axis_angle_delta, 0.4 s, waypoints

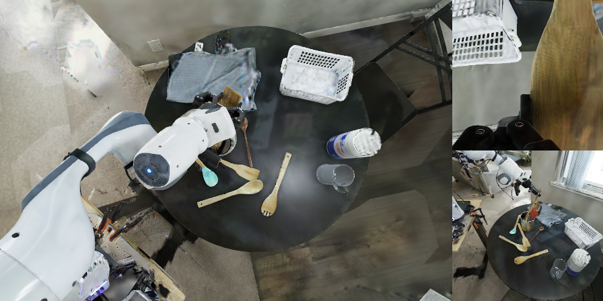R 772 -10 389, 69 8 -72, -18 98 -6, 57. Camera 620 -129 1005, 6 5 -100, 66 -75 0

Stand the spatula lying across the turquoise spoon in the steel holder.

position: -1.8 -0.6 -6.2; rotation: 0.11 -0.91 0.39 3.9; gripper: 1.8
